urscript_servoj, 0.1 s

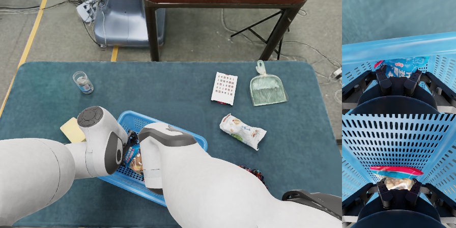R joints 27 22 12 -136 114 163 -12, 395 81 31, 17 56 -81, -96 29 0, 68. L joints -6 15 -6 -146 -20 158 -102, 424 151 26, -7 -14 -99, 90 -45 0, 72. Camera 236 -21 862, 40 2 -92, 4 -100 -1
servoj([0.4692, 0.3783, 0.2121, -2.3755, 1.9934, 2.8367, -0.2126]) # right
rq_move(51) # right
servoj([-0.1105, 0.2632, -0.0963, -2.5568, -0.3418, 2.7560, -1.7751]) # left
rq_move(39) # left

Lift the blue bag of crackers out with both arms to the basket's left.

servoj([0.4585, 0.1963, 0.2550, -2.4584, 1.7451, 2.8596, 0.1020]) # right
servoj([-0.1410, 0.0683, -0.0793, -2.5837, -0.2830, 2.5910, -1.8705]) # left
rq_move(40) # left
